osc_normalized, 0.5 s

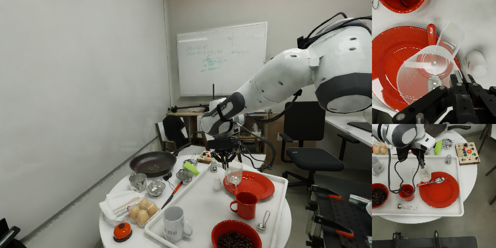R 570 -52 150, -10 -6 -99, 96 25 -11, 4. Camera 315 732 595, 50 -83 -26, -86 -51 -5

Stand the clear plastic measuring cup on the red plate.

[-0.149, -0.453, -0.172, 0.003, -0.025, -0.001, 1.00]
